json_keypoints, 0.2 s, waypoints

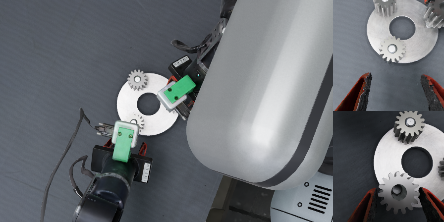R 236 -53 51, 29 44 -85, 85 -52 2, 42. L 290 69 75, 9 -58 -81, -99 -15 0, 51. Camera 189 119 960, 6 -16 -99, -93 -36 0
{"right": {"points": [200.7, -106.1, 152.9, 209.4, -36.6, 50.6, 262.1, -68.8, 51.9]}, "left": {"points": [278.6, 138.8, 172.1, 254.7, 63.5, 75.0, 325.1, 74.4, 75.3]}}

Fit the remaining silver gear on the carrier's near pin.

{"right": {"points": [201.1, -108.6, 149.3, 214.2, -41.7, 47.3, 257.1, -67.9, 48.1]}, "left": {"points": [278.4, 138.6, 172.1, 254.4, 63.3, 75.0, 325.0, 74.3, 75.3]}}
